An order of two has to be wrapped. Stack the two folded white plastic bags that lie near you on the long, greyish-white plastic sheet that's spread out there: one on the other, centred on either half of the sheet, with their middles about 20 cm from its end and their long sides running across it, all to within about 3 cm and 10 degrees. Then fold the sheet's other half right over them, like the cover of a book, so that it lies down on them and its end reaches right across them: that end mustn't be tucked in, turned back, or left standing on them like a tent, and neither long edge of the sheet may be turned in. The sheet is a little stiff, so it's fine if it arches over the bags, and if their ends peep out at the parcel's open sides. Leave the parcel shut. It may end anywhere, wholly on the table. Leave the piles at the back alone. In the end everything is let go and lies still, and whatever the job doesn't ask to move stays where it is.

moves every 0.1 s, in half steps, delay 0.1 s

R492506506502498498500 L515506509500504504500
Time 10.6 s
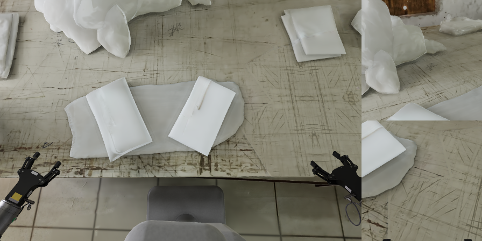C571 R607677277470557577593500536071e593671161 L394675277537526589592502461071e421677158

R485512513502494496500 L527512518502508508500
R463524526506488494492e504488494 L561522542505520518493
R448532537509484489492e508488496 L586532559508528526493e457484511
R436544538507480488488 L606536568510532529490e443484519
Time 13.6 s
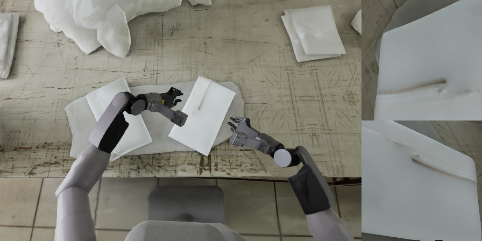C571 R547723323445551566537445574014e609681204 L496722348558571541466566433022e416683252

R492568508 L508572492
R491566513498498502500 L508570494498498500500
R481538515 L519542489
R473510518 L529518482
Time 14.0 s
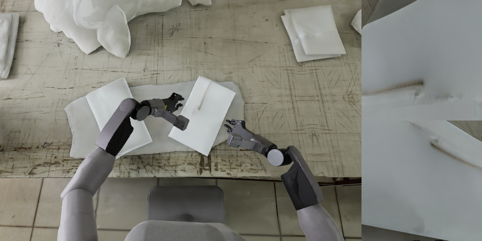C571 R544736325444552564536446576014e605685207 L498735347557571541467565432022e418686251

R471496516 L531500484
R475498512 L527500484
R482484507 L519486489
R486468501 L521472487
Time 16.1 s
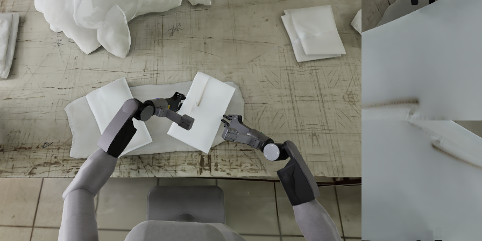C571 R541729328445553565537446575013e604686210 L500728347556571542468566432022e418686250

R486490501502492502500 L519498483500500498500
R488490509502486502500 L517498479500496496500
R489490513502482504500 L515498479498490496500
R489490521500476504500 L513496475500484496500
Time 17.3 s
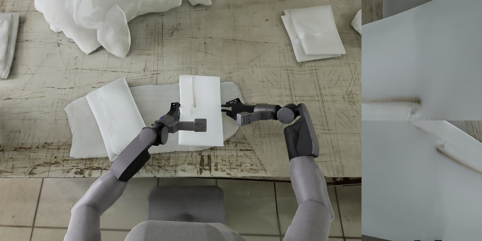C571 R540730341420553529494445584013e596683242 L495730339527571565506566425022e422696237

R480522507500494504500 L523524489
R482520499e495492514 L523520489
R482512497e503490510 L523514489
R486502497 L525502490500506496500
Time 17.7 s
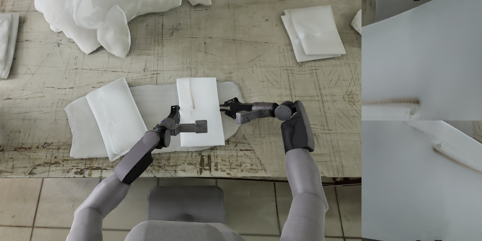C571 R540735343419552527493446584013e593682248 L494735339525571566508566425021e424697235

R484498495 L525500490500506496500
R484496495 L525500488500506496500
R484496495 L525500488498504496500
R484496495 L525500488498504496500
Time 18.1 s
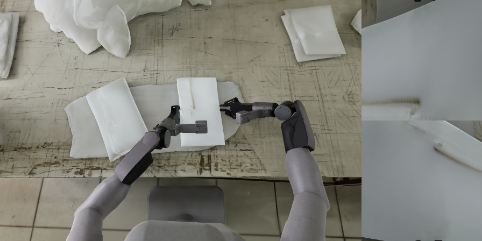C571 R540735343419552527492446584013e593681249 L494735339525571566508566426021e424697235

R484496495 L525500488498506496500
R484496495 L525500488498506496500
R484496495 L525500488498506496500
R484496495 L525500488498506496500
R484496495 L525500488498506496500
R484496495 L525500488498506496500
R484496495 L525500488498506496500
R484496495 L525500488498506496500
R492496496 L515498487498506496500
R500496498 L507498488498506496500
R516490501 L489492487
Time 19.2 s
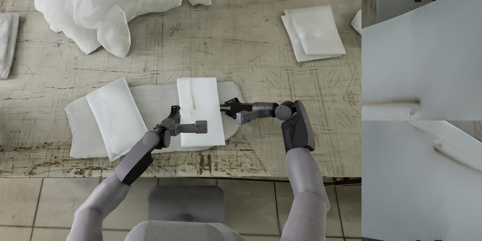C571 R541735342419552526492446583013e594681249 L495735338527571565508566425021e423697234

R532482504 L467486490
R532446506 L462452496
R526414506 L472420498
R478424505508500496500e537478484 L452420497500496498500
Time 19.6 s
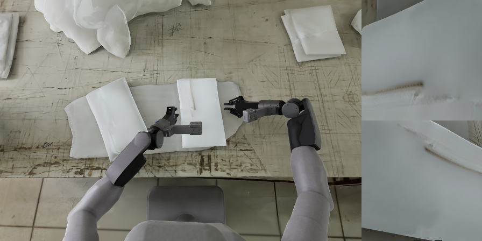C571 R545728342418551525492446584013e596679249 L490729336528572563507564424021e418696233

R438452504512500493500e523488487 L419446493498494496500
R397482494514494493500 L387480485494490494500
R378496497516496493500 L372494478494488494500
R362502496516496493500 L364504474492488494500
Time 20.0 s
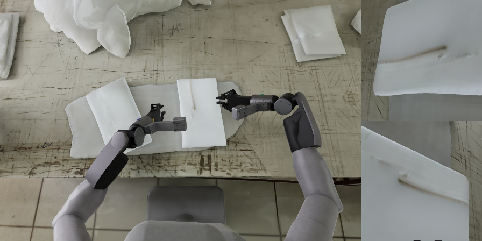C571 R531719345421553530490439579013e598678247 L474719334528572563514562423021e409692228

R359498494518494495500 L364504476490488495500
R360498496518494495500 L362502476490486495505
R360498496516496495500e431536516 L364500476492488494505
R360494498516496495500e423534519 L364504474492488494505
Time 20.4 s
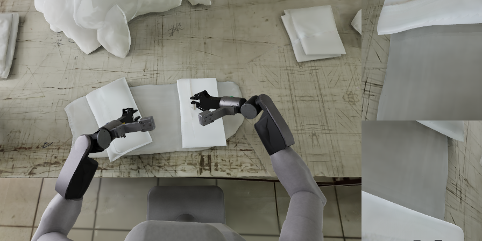C571 R501720346424554536483429569013e587684250 L445719328528575560524555420025e397686215

R358492498516496497500 L360506474490486495500
R360496498518496495500 L362506474488488495500
R362494498518496495500 L362502476490488497500
R370496498516496495500 L368502478492488496500
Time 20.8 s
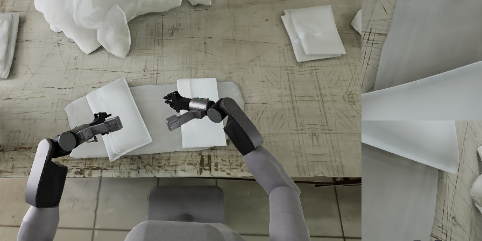C571 R477720346425552541479423560013e574687254 L422719324528578557532548418027e391680206

R376496499514496495500 L376504477492488494500e469456478
R410496499510496495500 L409502483492490496500e471458486
R442496499506498498500 L437502488494494500500
R476498503 L476500493
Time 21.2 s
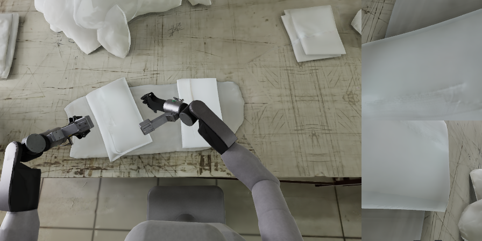C571 R455719346426551544475418552013e560687258 L401720320526580554539543418027e386673202

R492500498 L490502497
hold
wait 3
R500510500 L498508500
R498520500 L500520502
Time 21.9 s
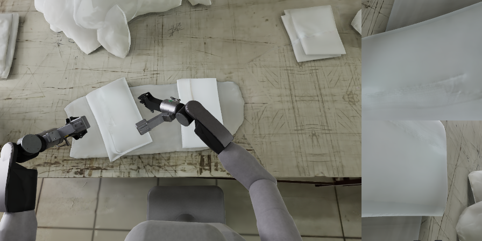C571 R453719347426550545476418551013e558687259 L399720319526580554539542418027e386673202

R494548498 L502546502
R490568495 L504564504e506510502
R485572491 L510568503e508512506
R481564489 L514560505
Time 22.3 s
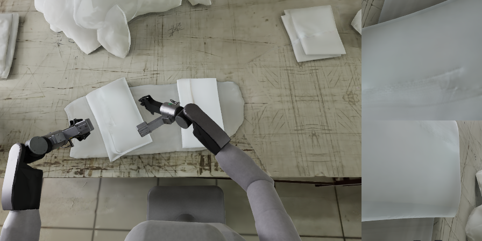C571 R452728347426550545476418551013e556687258 L399729320526580554539543419027e387674202

R473536486e482494505 L525534511
R469514482e486494507 L531510514
R471498488 L529498516
R477496489 L525496513
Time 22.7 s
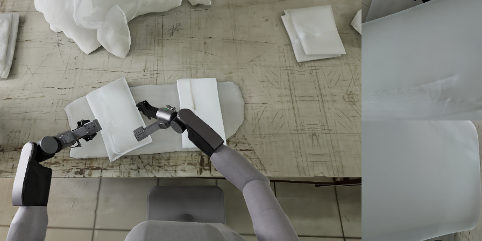C571 R448735344427551545475418552013e553687259 L403736322526580554540542418027e388677204

R483474489 L520474507
R483450487 L518450505
R481426489500494504500 L516428505
R481416489500494504500e517482519 L516422505
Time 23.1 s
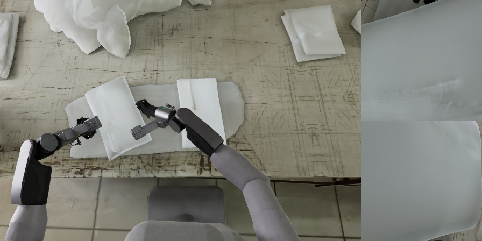C571 R448730345428552546475419553013e553686259 L403730323525581553540541418027e387676205

R481432487502496504500e515484517 L516438505
R481452487502494504500 L514458503
R481476485500494504500 L516480501
R481486485 L516490503
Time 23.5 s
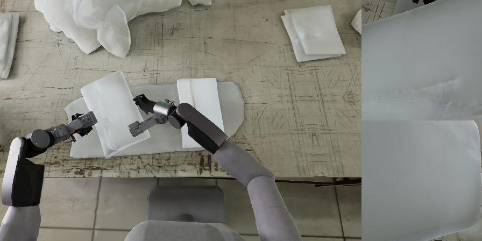C571 R448721345428552546475418552013e556684262 L403720323524581554540542419027e385673206

R481490485 L516494501
R481490485 L516494501
R481490483 L516494501
R481490483 L516494501
R481492485 L516494501
R483492485 L516494501
R483492485 L516494501
R481492483 L516494501
R481492483 L516494501
R481492485 L516494501
R483492485 L516494501
R489492485 L522496503
R497492484 L530494502
R517494483498500502500 L548494505502506498500
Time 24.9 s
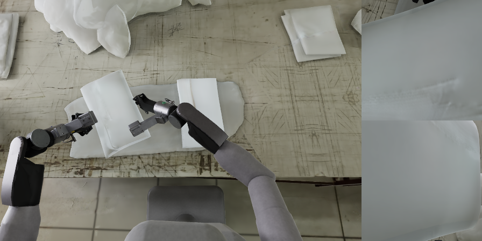C571 R449720345428551546475418552013e558684261 L404720323524581554540542419027e385673206

R533494484 L563496508502508498500
R553494485500502504500 L583496513502512498500e501502522
R569494484500506504500 L597494514502514498500e502504530
R585496483498508502500 L613492515502516498500
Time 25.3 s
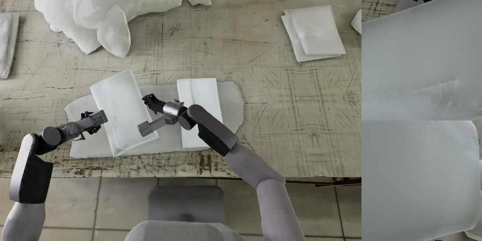C571 R460720345430551550477418553013e566686258 L414720325526581553537542417027e386674209

R595496484498506502500 L623492517502516498500
R601496486500508504500 L631492518502516496500
R603496486500508502500 L631492518502516496500
R601498484498508502500 L631492516502516496500
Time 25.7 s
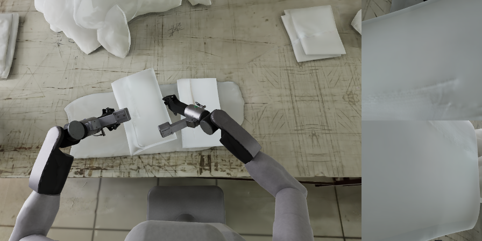C571 R485719345435551556482418554013e584686249 L438721329530581550529542414027e391678220

R601498486498508502500 L633490516502518496500
R601498486500508502500 L633490516502518496500
R599498486500508502500e553494443 L631490516502516496500
R599498486500508502500e547492443 L631492514502516496500e544512566
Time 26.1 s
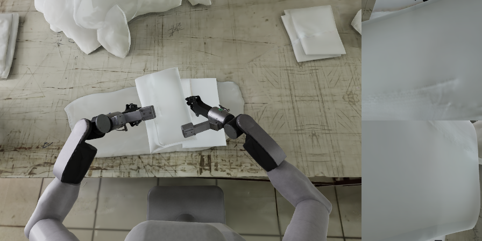C571 R509719344440551561487418556013e597683240 L460720332535581547521542412027e398683231

R599500486498508504500 L631492514502516496500e546506567
R599500486498508504500 L631492514502516496500
R599498486500508502500 L633490514502518496500
R579506487500506500500 L615498511500516496500
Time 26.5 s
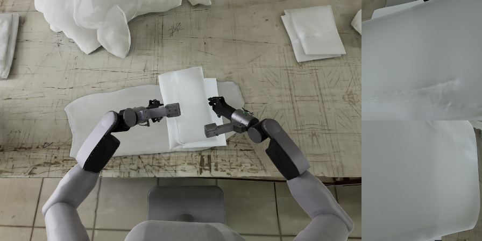C571 R529719344444551566492418557013e606680231 L480721336539581545515542411027e407685241

R561512488500504502500 L597504508500512498500
R527524488e503504478 L564516502500508498500
R505534490e491516488 L542522496502506496500
R485528489 L524520495
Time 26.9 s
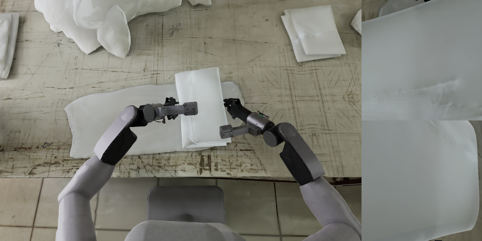C571 R543723344448551569494418556013e610677226 L493724338541580543510543410027e415686248

R481518491 L520514493e500500502
R479508491 L518502493e498496506
R477502489 L514496493
R477500489 L516496493
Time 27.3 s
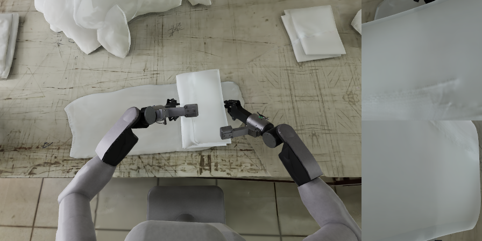C571 R544725344448551569494418557013e610678225 L494726338542580543510543410027e415686247

R477500489 L516496493
R477500489 L516496493
R477500489 L516496493
R477500489 L516496493
R477500489 L516496493
R477500489 L516496493
R477500489 L516496493
R477500489 L516496493
R477500489 L516496493
R477500489 L516496493
R485498491 L508496494
R496498492 L500496492
R514498495496500506500 L481490491
R534498500495508510500 L467484492
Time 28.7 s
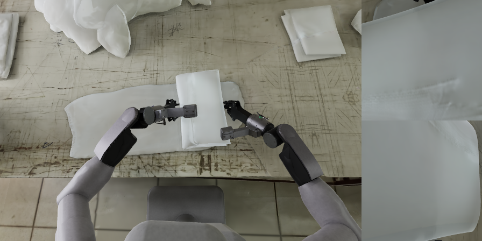C571 R543725343446550568495418557013e610678225 L493726337543580542510542410027e413686247

R540502502485524525500 L464448498
R534506500476534539500 L476416497
R526508498473538546505 L454424501504486494506
R522508499471540548505 L424456499505472488506
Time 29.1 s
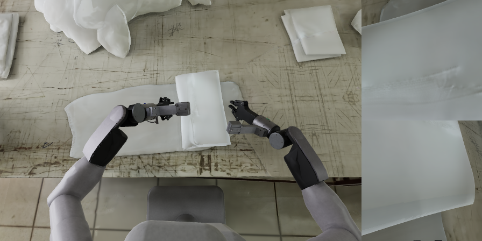C571 R551725343449547572529431566014e609680220 L485713336543579544514542410029e407684243

R520508497471540548506 L391498488503460484507
R520506497473542548500e468540466 L377518483503454480500e459520390
R520506497473542548500e462542466 L367530480501452478506
R518506497473542550500 L365530480501452480500
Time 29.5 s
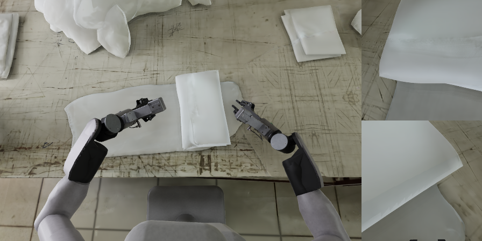C571 R555726343456546577569462562019e604686215 L462714335538571559547540421036e401686226

R520504499475540546500 L367530480501450480506
R518502499477536543500 L371528480501450478500
R512500499484526533505 L372528478503450476506
R508500500489516521505 L371526480503450476500
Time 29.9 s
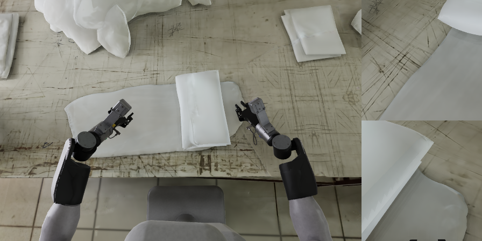C571 R559727343462547580588493547020e598692211 L438718332527565571574534441042e402690208

R502500500495508510500 L371528480501450476506
L369526482503450478505
L369526482503450478506
L369526482503450476500
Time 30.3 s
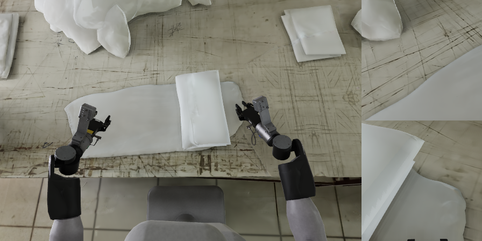C571 R559727343463547580591500542024e596693210 L407723328508560580595519476050e413696197

L369526484503450476506
L369524484503450478505
L377520487505452478507
L385518489505454478505
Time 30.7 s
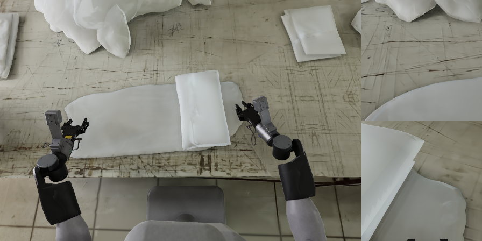C571 R559727343463547580591500542024e596693210 L381728325489559580599503511057e421700199

L419514493503468484500
L452506497501480490500
L480504499502490496500
L496500502
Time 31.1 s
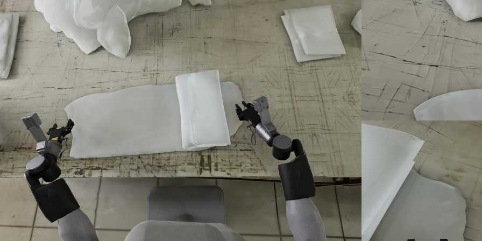C571 R559727343463547580591500542024e596693210 L369730324480559578596496527059e424702203

L502502500
hold
hold
R500506500 L500506500
R500512500 L500508500
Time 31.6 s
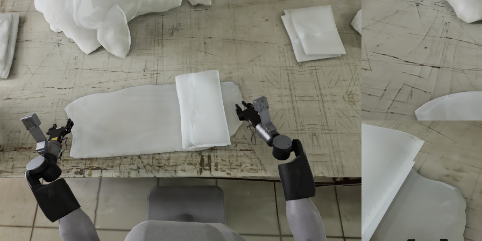C571 R559727343463547580591500542024e595694210 L368730324480558579596495528059e425702204

R498526500 L502520500
R496536500 L502530500
R494542500 L502538498
R494542502 L502538498
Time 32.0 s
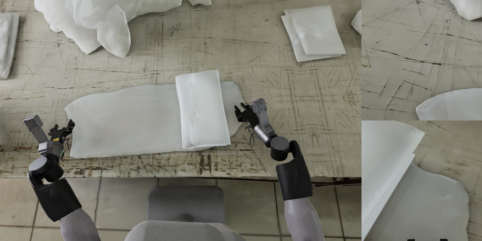C571 R559733343463547580591500542024e594694210 L368735324480558579596495528059e426702204

R494542502 L504536498
R494540500 L504536498
R494528500 L502526498
R496518500 L502518498
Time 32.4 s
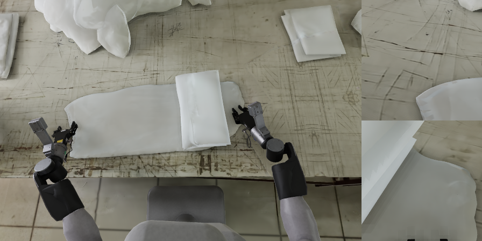C571 R558740344463546581591500542024e592696211 L368740324480558579596495528059e426703204

R498514498 L504512498498500498460
R498512496 L504510498498500498460
R498512496 L500510496498498500460
R498512496 L500512494496498500472
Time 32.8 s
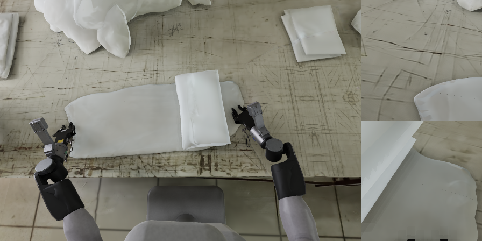C571 R558740344463546581591500542024e592696212 L368740324480557579596495528022e427703204

R498510496 L504510496498500498485
R498508496 L508506500498502498492
R498508496 L508506502500502498492
R498508496 L508504502500502498492
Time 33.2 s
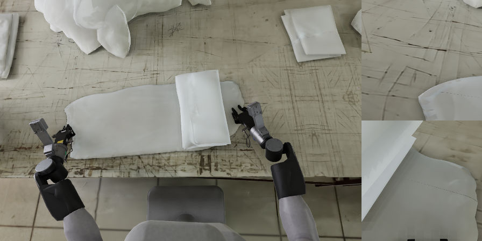C571 R558740344463546581591500542024e592696212 L368741323479558578596495529009e427703204

R498508496 L506502502
R498508496 L506502502
R498508496 L506502502
R496508496 L506502502
R496506496 L506502502
R496506494 L504500502
R496508494 L504500502
R496508494 L504500502
R496508494 L504500502
R496508494 L504500502
R496508494
R496508494
R496508494
R496508494 L504492502
R496508494 L504482502502500498492
R496508494 L506456504506502496492
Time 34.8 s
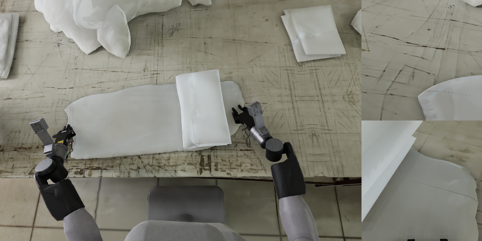C571 R558740345463546581591500541024e592696212 L368741323480559578596495529009e427703204

R496508494 L506436508510502493492
R494508494 L517416509512504493492
R494508494 L525406509513504491492
R494508494 L541396510517506489492
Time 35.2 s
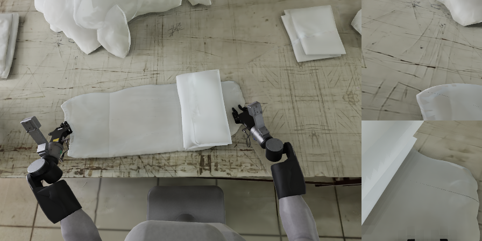C571 R559740345463546581591500541024e592696212 L372726324485554582596487526009e427703203

R494508494 L553394509517506489492
R494508494 L571398510515510487492
R494508494 L583404509515512487492
R494508494 L595418510513512485492
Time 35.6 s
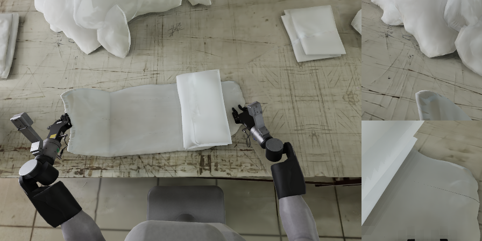C571 R559740345463546581591500541024e592696212 L386706326495546589595476518009e431704204

R494508494 L603430512511514485492
R494508494 L609442514507514486492e525504509
R494508494 L611450511505514486492e525504509
R494508494 L613460511503514486492
